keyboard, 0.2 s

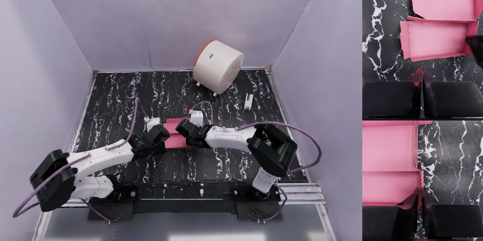R 49 826 384, -7 79 61, 100 5 4, 6. L -87 796 324, 20 81 55, 97 -26 3, 0. Camera 856, 0 86 51, 100 0 0

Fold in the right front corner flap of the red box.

R> x4 L> f6 w1
